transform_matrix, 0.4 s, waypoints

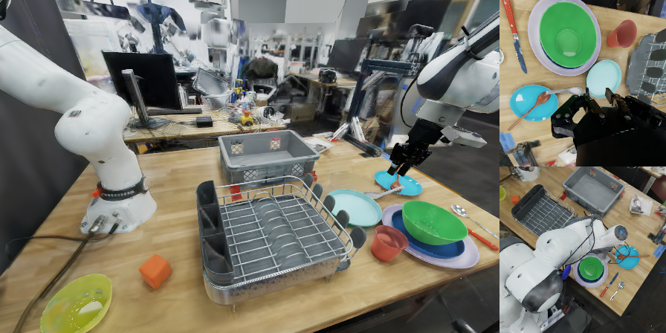R 553 -47 169, 1 25 -97, 2 97 25, 44. Camera 170 565 528, 81 -24 -54, -27 -96 2
matrix: -1.000 0.016 0.007 0.553 0.017 0.969 0.247 -0.047 -0.003 0.247 -0.969 0.169; gripper: 0.044

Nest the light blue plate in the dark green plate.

done
